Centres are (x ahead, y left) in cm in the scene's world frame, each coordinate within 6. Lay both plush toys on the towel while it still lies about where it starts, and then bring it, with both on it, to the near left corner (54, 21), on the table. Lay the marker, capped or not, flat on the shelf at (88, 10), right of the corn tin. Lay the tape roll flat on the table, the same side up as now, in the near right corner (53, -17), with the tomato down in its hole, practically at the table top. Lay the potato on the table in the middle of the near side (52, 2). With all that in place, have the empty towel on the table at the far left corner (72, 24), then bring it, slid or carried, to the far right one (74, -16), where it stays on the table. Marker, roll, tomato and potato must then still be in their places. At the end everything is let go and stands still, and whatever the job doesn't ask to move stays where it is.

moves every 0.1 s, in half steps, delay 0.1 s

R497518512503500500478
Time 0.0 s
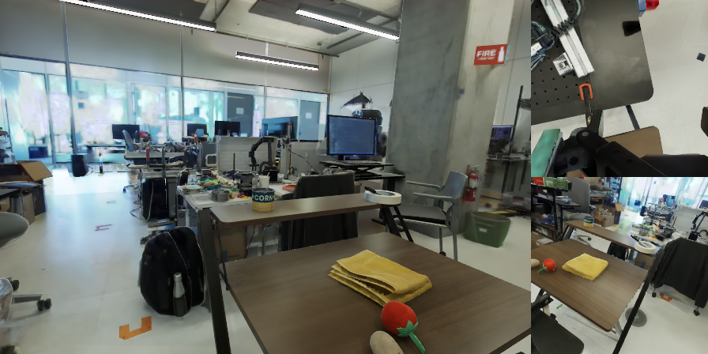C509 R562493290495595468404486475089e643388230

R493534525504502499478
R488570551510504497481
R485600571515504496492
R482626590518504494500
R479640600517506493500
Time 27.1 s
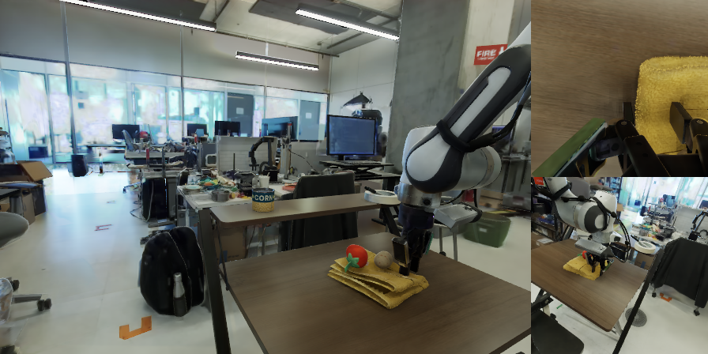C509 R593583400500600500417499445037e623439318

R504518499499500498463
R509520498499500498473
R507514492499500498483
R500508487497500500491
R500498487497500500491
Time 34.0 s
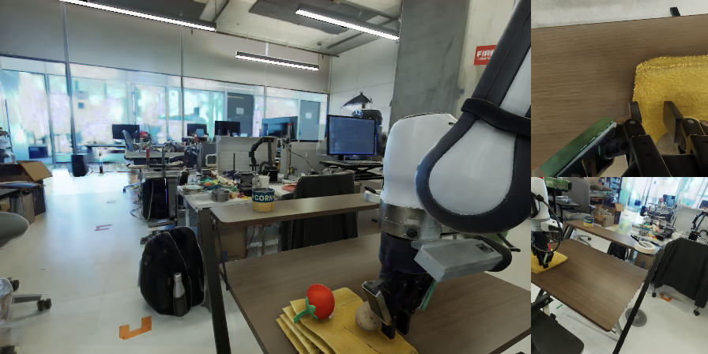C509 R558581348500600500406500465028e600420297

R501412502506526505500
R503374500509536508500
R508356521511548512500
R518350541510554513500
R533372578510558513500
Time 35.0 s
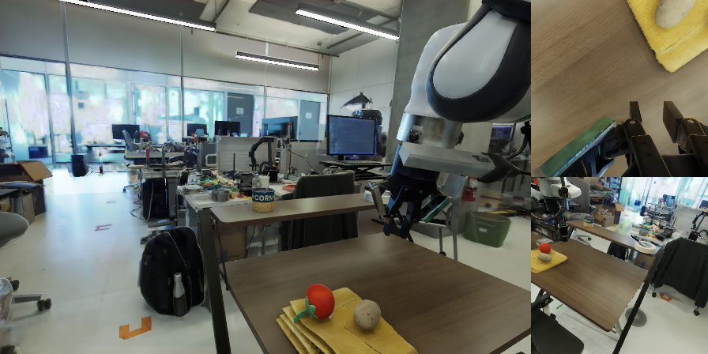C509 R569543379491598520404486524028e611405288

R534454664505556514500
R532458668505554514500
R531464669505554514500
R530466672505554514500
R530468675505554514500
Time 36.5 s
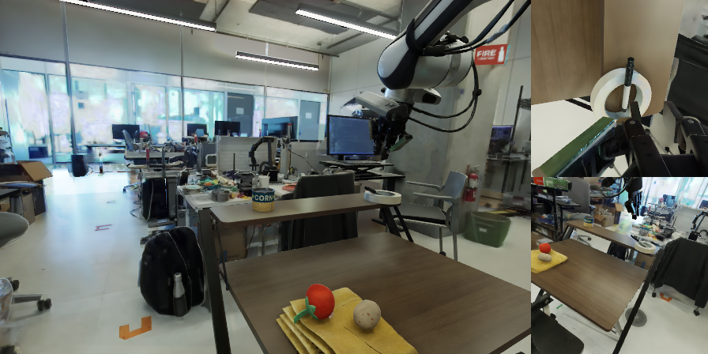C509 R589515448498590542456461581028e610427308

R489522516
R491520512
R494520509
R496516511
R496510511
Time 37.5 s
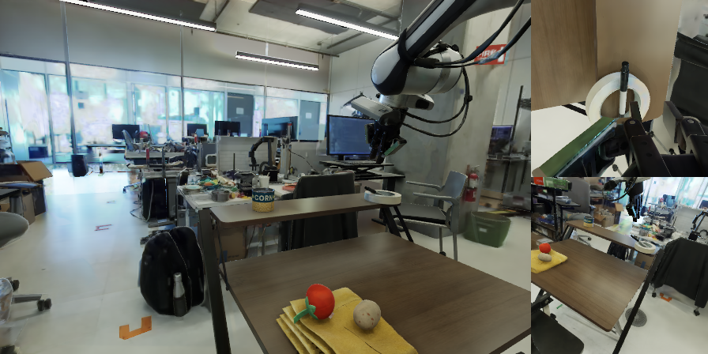C509 R587518451498591541458462582028e609432311

R501500494
R501500494
R501500494
R501500494
R501500494
R501500494
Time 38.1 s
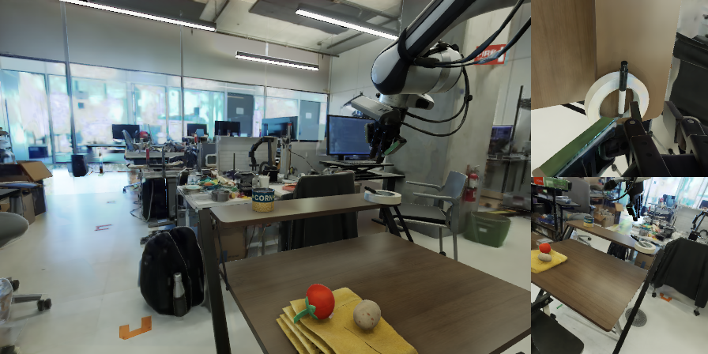C509 R587518451498591541457462582028e609432311

R499520498
R500540503
R500566510500504500500
R500588520
R498600531503506498500
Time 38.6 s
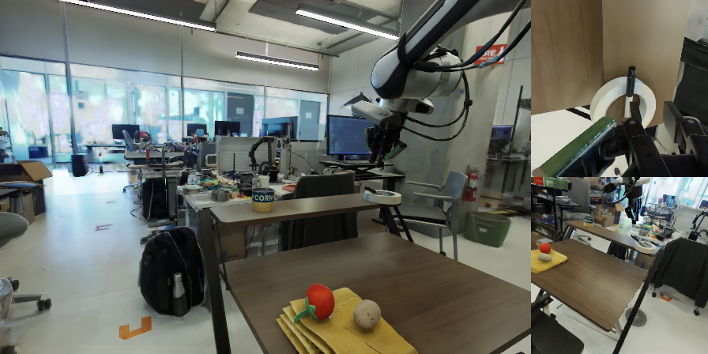C509 R588525449497592538458464583028e609435312

R495604541504508499500
R493588545507508500500
R493570545508508501500
R491548542508508501500
R490534537508506501500
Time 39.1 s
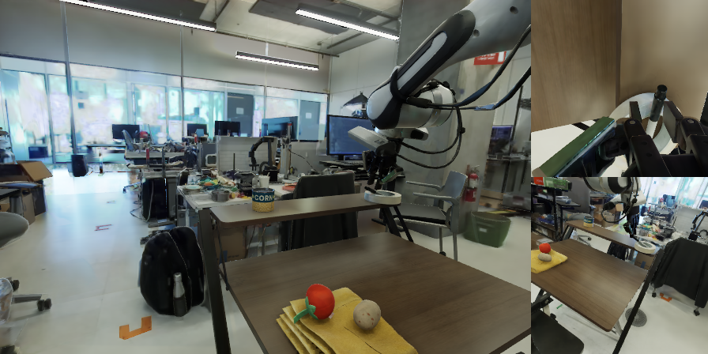C509 R588541452499593537458466584028e609445316

R491524534508506501500
R491526532507506502500
R492522526507506502500
R494518522507506502500
R494512519506506501500
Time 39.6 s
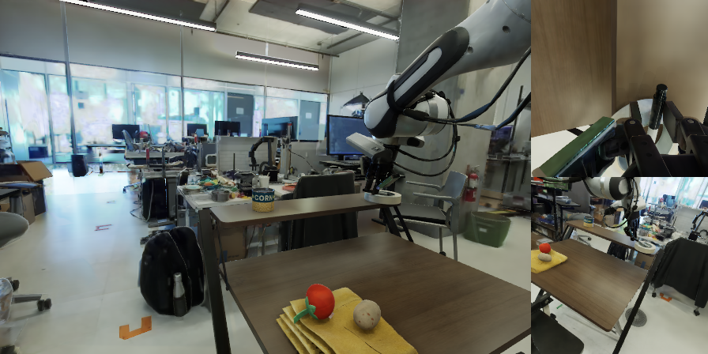C509 R588544454499592538458465584028e609450318

R494506519506506501500
R493502518507506502500
R493502518506506501500
R496504515506504501472
R497506512504502499472
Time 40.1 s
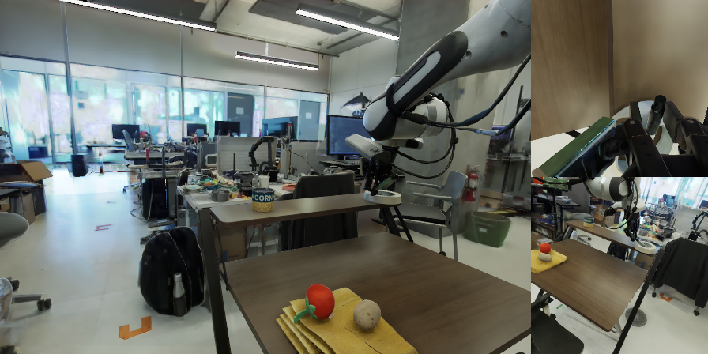C509 R587545455498592540460463584020e609452318

R502504509503502498475
R504502505502502499485
R506484501500500497487
R504466499500500497487
R501442494500500497487
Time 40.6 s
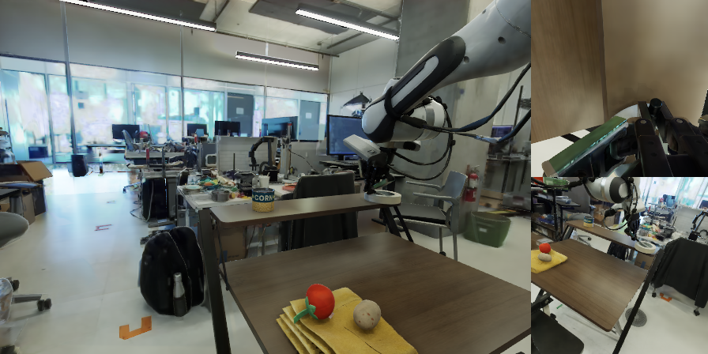C509 R587544457498591541461461584013e609452318

R497422490
R496422481
R494430472
R498454467492500496490
R503474463490500497490
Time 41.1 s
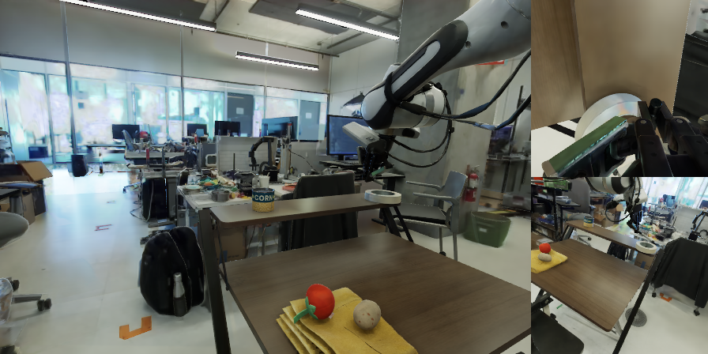C509 R584533459498590544461458582013e609449318

R508488464490500497490
R509494466492500496490
R508494467492500496490
R506492468492500496490
R507492470492500496490
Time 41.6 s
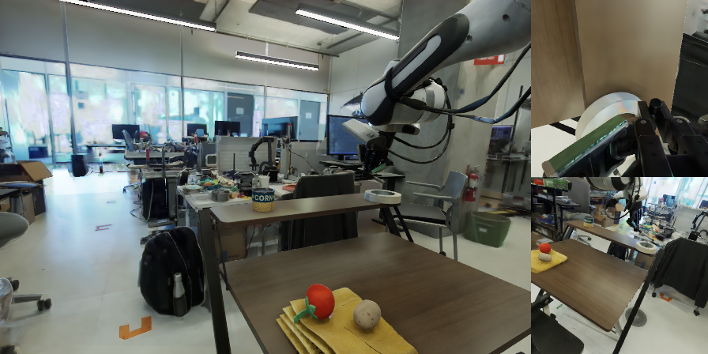C509 R584532458498590543461460583013e608447317

R510496473493500498490
R512506479493502498490
R512514486
R508516494
R503512500
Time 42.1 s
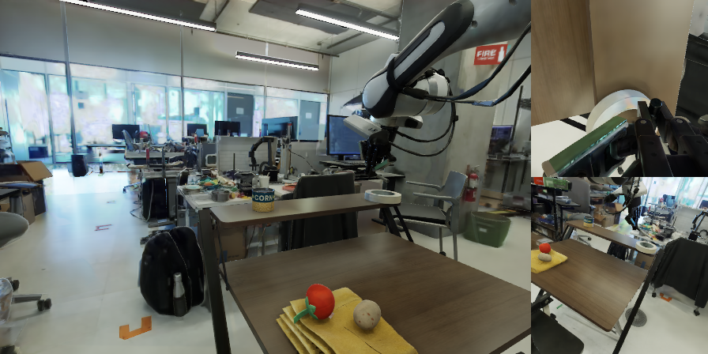C509 R586531454499592540461463584013e608443315

R498506504
R496500508
R496498508
R496498508
R499498508
R499500508
R499500508
R499500508
R499502506
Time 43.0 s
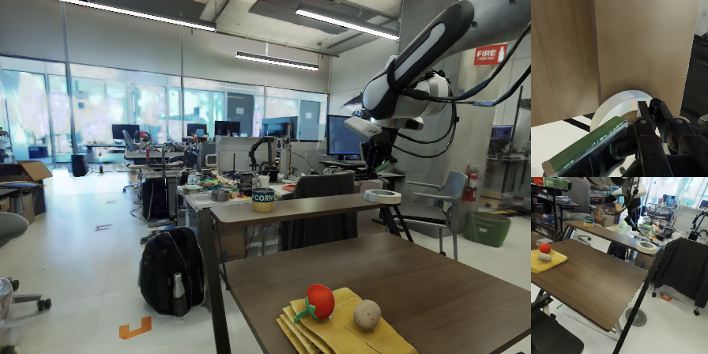C509 R586531454499592540461463584013e608443315

R499504506
R501506504
R501504504
R500502503
hold
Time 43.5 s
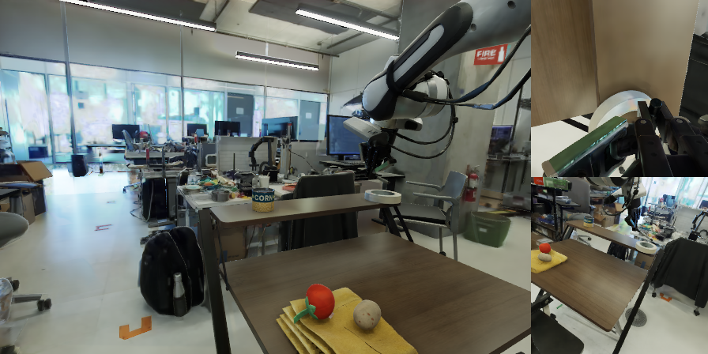C509 R585532455500592540461463584013e608444316

hold
hold
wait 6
R479502488501492494490
R457502479502484489490
R415504459502468479490
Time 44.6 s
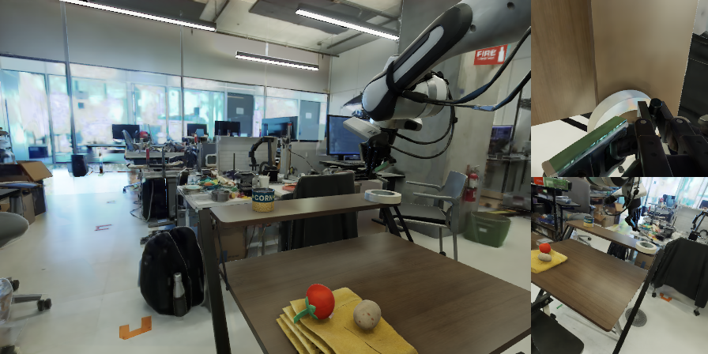C509 R583532454501591541457464583013e605444314

R379506440502456469490
R351508423503446460490
R343508415504440455490
R346508413504436452490
R351506413503436450490
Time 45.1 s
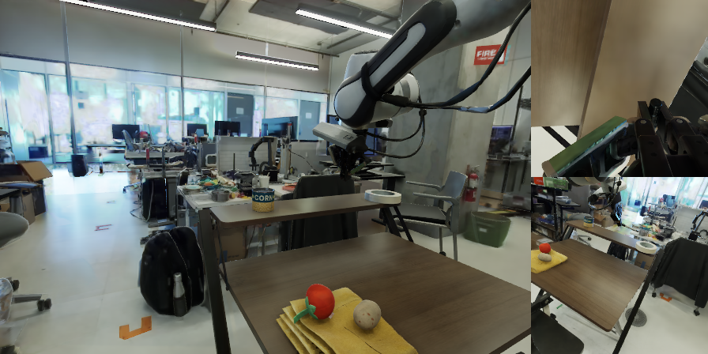C509 R556533443507590544429473566013e595444309

R360508419502438449490
R368508423500438450490
R393524440501448457490
R416540457501456464490
R457566482501472474490
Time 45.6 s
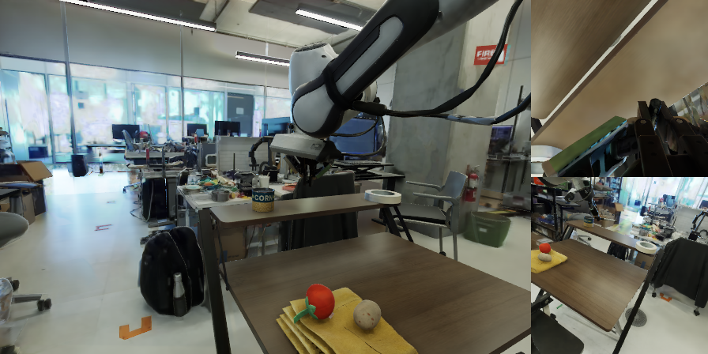C509 R528537427513586549407494536013e583449301

R486586498501482482490
R502578509500490487490
R505562514501492492490
R501540514501492494490
R498526514502494496490
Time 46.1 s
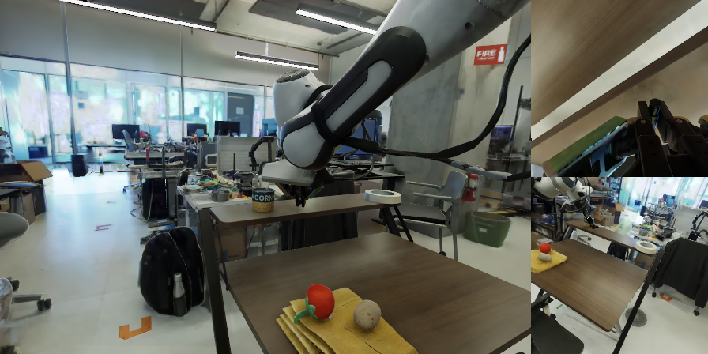C509 R528550426517586549405500532013e581456301

R497512512502494499490
R497504510
R496500508
R498498507
R498500507502496499517
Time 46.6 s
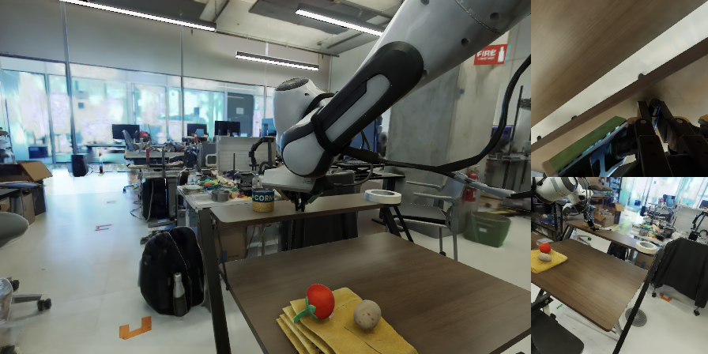C509 R528551427517585550405500532013e581459302

R498502504502496499517
R498502504502496499517
R500502503500496497509
hold
hold
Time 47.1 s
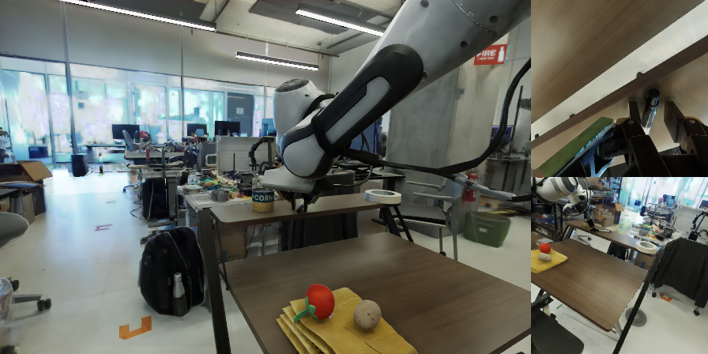C509 R527552428516585551405500530030e581460302

hold
hold
hold
hold
R501480494498496501500
R503460490498494501500
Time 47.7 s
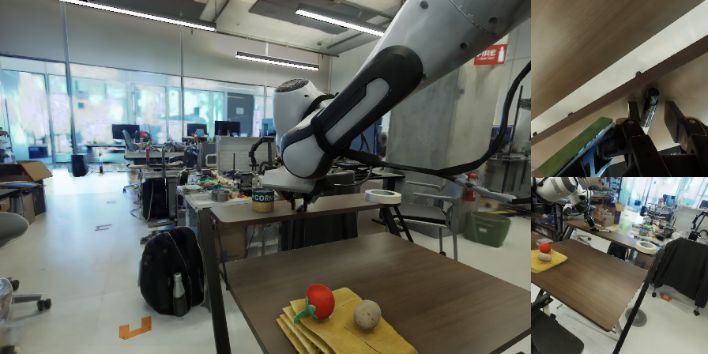C509 R527551428516584551404501529030e582458302

R513428488498486501500
R524400482496480501500
R560404490493476500500
R589418496493474500500
R623448511491472502518
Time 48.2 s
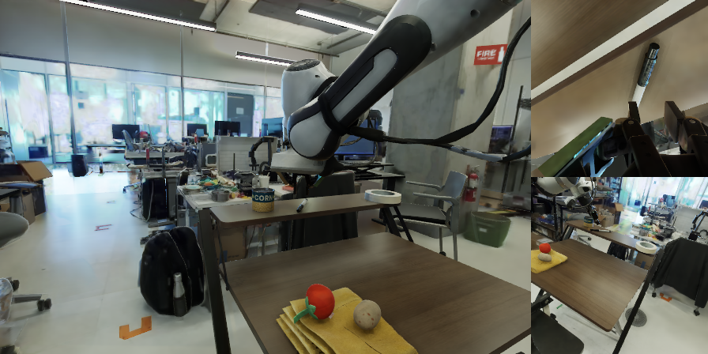C509 R534536433510583554401501516031e586448303

R643472521490470503518
R652484527490468503515
R649486529491466504505
R641482530492464503500
R631478530494464505500
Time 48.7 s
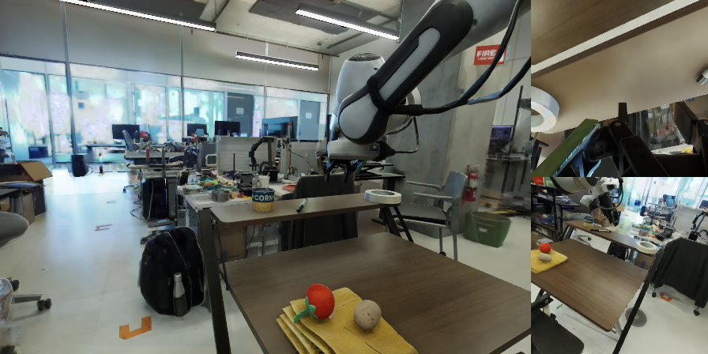C509 R561534444502585553400503500048e600439309

R625474532494464505500
R622472534494464505500
R605472531495466506500
R593474531496468505500
R558476522496476505500
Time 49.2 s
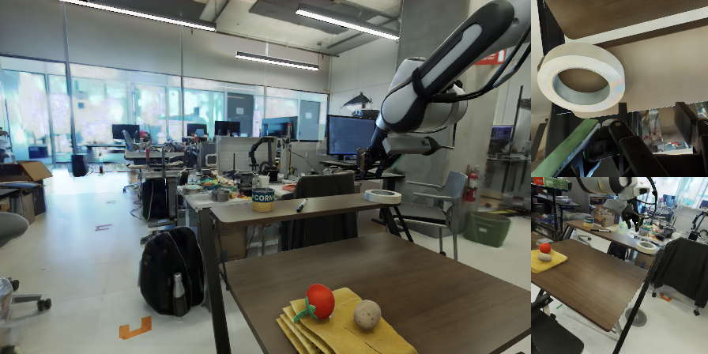C509 R592531455491586550402502479048e621436317

R530482513496480505500
R497488502496486505500
R478492497498490504500
R471496494498494504500
R471498491
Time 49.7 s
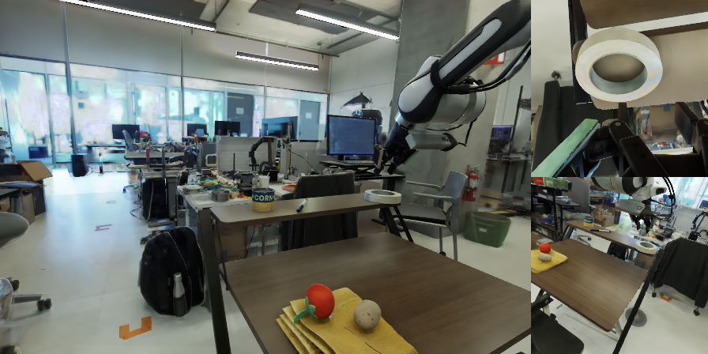C509 R596529457488586549404502473048e628436318

R475498493
R478498494
R482498496
R489498496
R496498498
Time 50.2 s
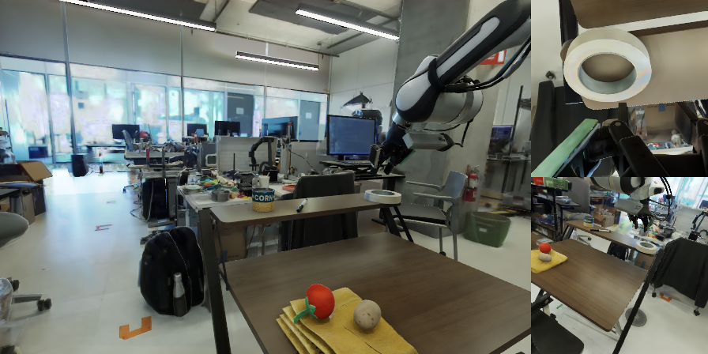C509 R593529456486587548404500472048e627437318

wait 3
R501520504
R500538510497498500500
R496566518497496500500
R495586526497494500500
R493588530500494500500
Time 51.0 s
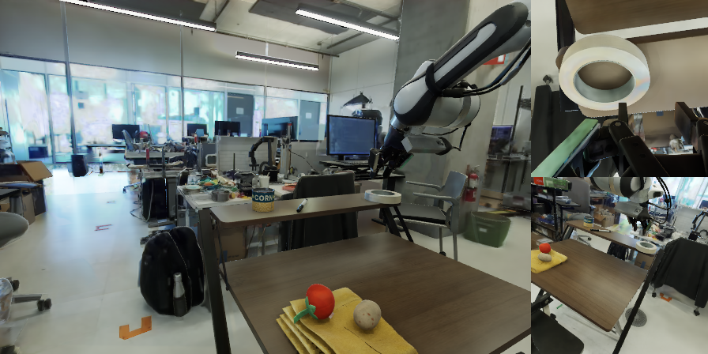C509 R593536457486588545405500470048e627441320

R492582533
R493564530
R491546529
R491534524
R491528522
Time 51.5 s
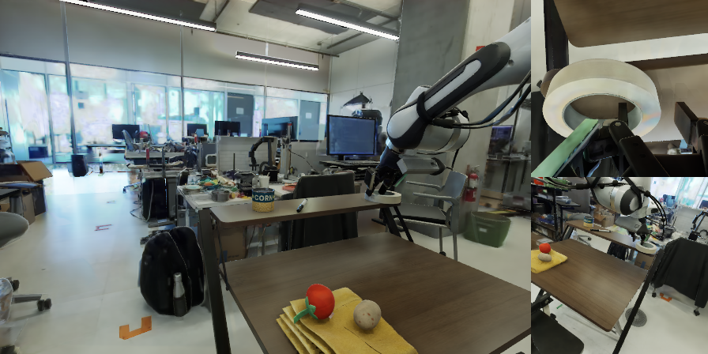C509 R593549460485588545405500468048e627453323

R492518516
R494510512
R494504509502498499460
R493500508502498499460
R494500505502498499460
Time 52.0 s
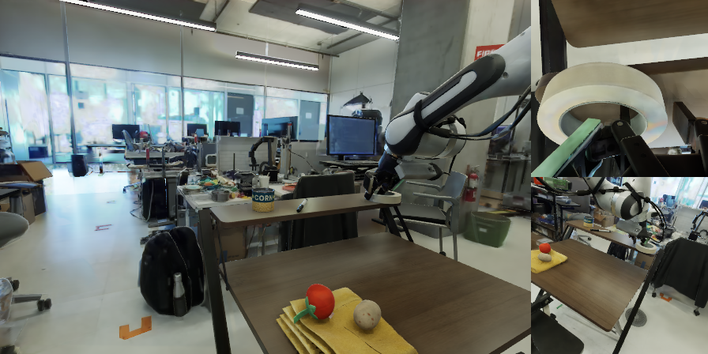C509 R593551462484588545405500468035e626457324

R494500505500500500465
R494502502500500500475
R496502501500500500478
R496490501502500499478
R497476500500500500478
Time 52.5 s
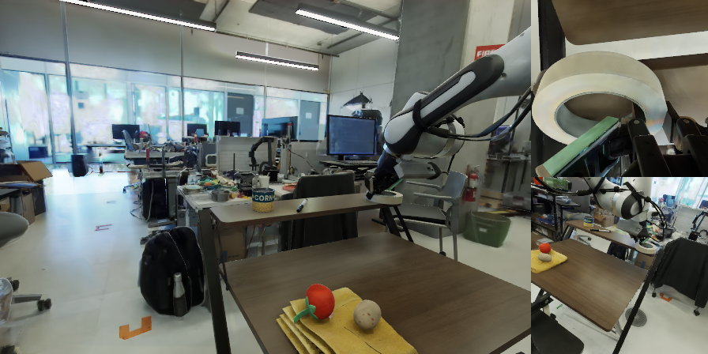C509 R592550462484588545405500468022e626458324

R501458492
R508442487
R510440480
R514444472
R515460469
